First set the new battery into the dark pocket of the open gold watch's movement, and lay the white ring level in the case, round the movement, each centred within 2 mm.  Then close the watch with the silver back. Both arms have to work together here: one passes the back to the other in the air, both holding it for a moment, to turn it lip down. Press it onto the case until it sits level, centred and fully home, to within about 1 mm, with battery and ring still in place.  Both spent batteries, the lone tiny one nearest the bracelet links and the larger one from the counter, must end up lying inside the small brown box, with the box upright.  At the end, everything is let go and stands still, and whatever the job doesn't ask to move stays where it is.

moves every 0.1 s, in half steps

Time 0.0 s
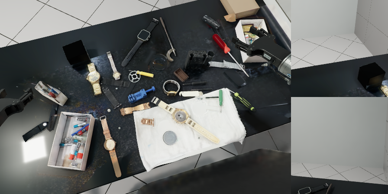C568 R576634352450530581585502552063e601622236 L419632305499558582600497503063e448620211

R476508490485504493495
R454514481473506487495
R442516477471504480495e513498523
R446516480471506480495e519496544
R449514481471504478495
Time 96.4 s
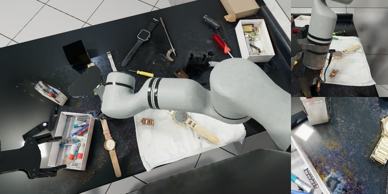C568 R469681308475595520562500578010e538583281 L453636267578558523529500404063e412580202

hold
hold
hold
R502490501
R502480501
R509456511
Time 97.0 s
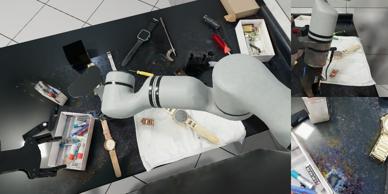C568 R471679307476595519562501578010e540581284 L453636267578558523529500404063e412580202

R521438520
R542448537502512501500
R555464543500522500500
R540482532500514500500
R539490530500518500500
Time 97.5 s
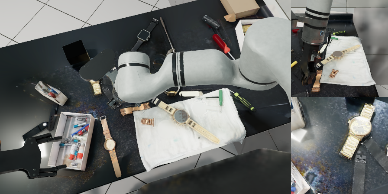C568 R481670313479596520571501570010e550576294 L453636267578558523529500404063e412580202

R551496530496526499500
R550496533498522499500
R551496531498524499500
R556496533496528499500
R552496534498524499500
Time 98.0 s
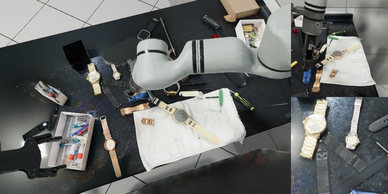C568 R495670320485597521586502552010e558575298 L453636267578558523529500404063e412580202

R551498531498524499500
R556498533496526499500
R551496531498524499500
R549496529497524501500
R555496531496526501500
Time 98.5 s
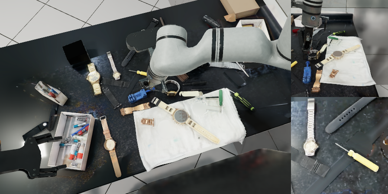C568 R509670327491597521595502531010e566574302 L453636267578558523529500404063e412580202

R551496531496524499500
R547496530498524499500
R553496530497530501500
R551496530496526499500
R549498529496524499500
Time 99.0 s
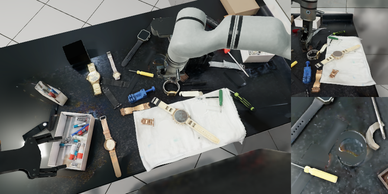C568 R524670334498598519600500508010e573574303 L453636267578558523529500404063e412580202

R548500528497526501500e527510502
R548500528498524499500e525510500
R536510525498514499500
R523514518
R516514514
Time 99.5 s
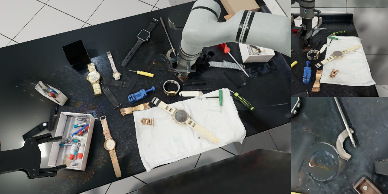C568 R534673339502599516600499495010e578576303 L453636267578558523529500404063e412580202

R507508511
R505508510
R505510510
R506512506
R504510506
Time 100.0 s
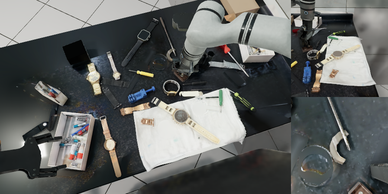C568 R537676341501599516600499494010e580578303 L453636267578558523529500404063e412580202

R504510508
R504510508
R501506504
R497502503
R496500505
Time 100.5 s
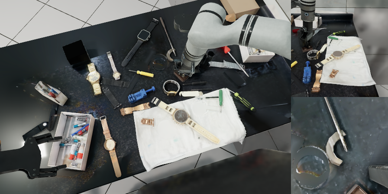C568 R538677341501599516600499494010e580579303 L453636267578558523529500404063e412580202

R496498505
R495498503
R495498503
R497498503
hold
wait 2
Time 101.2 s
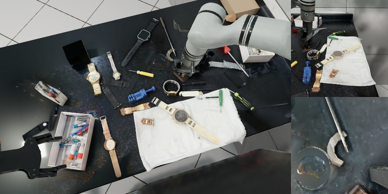C568 R538677341501599517600500495010e580579303 L453636267578558523529500404063e412580202

R499498502502502501514
R499498502500502500510
R502500501500500500505
hold
hold
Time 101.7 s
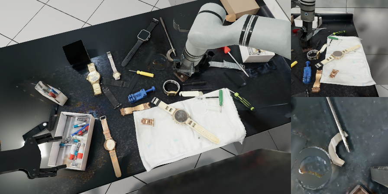C568 R537677341501599517600500495020e580579303 L453636267578558523529500404063e412580202

hold
R504484495
R506468489
R523454470498484499522
R538448449496470501522
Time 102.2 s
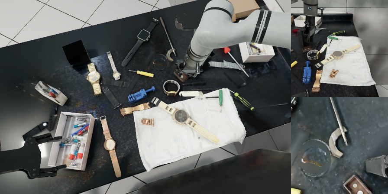C568 R538672338500599517600500500028e585575304 L453636267578558523529500404063e412580202

R550450443494468498534
R552450444496468499523
R530470468498482499513
R515490494
hold
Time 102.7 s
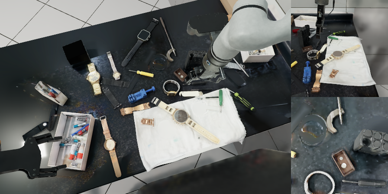C568 R547663328498599514598500520062e599569303 L453636267578558523529500404063e412580202

Re505508497
Re505508497
R499504496
hold
hold
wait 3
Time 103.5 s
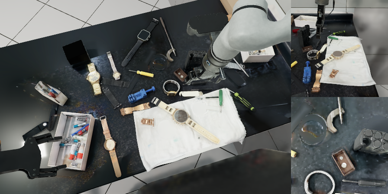C568 R547663327498599514598500520062e599570303 L453636267578558523529500404063e412580202

hold
hold
hold
hold
hold
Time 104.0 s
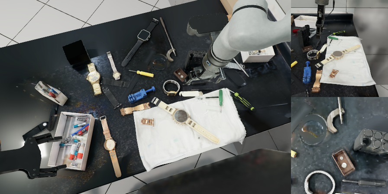C568 R547663327497599514598500520062e599570303 L453636267578558523529500404063e412580202

hold
hold
hold
hold
hold
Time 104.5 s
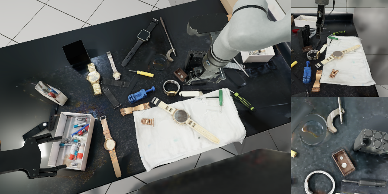C568 R547663327497599514598500520062e599570303 L453636267578558523529500404063e412580202

hold
hold
hold
hold
hold
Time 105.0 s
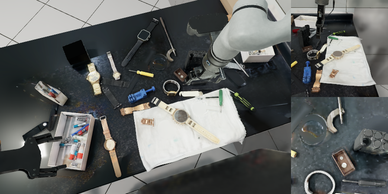C568 R547663327497599514598500520062e599570303 L453636267578558523529500404063e412580202

done
